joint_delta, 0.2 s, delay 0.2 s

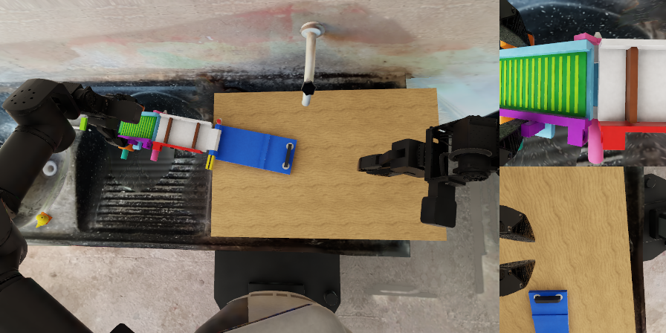R joints 100 -108 -98 -105 0 -49 68, 361 -213 161, -5 41 -91, 18 90 39, 24. L joints 79 127 48 -63 24 -9 -61, 506 421 25, -3 -12 -99, -98 20 1, 87. Camera 281 -5 890, 12 9 -99, 1 -100 -9

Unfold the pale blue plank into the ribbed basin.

R500500500500500500500501 L527514502517503498521460
